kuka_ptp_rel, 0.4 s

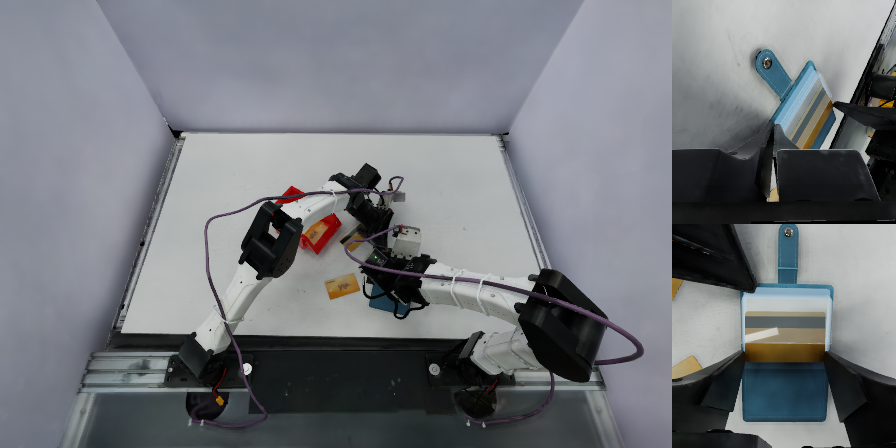R joints 52 82 40 -30 39 59, 226 -146 36, 65 -17 -74, -23 -97 3, 84. L joints -41 149 125 -48 48 -4, 314 -128 17, -32 -69 -65, -57 -41 72, 0. Camera -110 8 857, 51 0 -86, 0 -100 0

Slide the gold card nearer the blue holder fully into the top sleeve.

R: PTP_REL {A1 -0.09, A2 -0.02, A3 0.04, A4 0.01, A5 -0.04, A6 -0.12}
R: GRIP(72.6)
L: PTP_REL {A1 -0.06, A2 -0.10, A3 -0.20, A4 0.16, A5 -0.01, A6 -0.08}
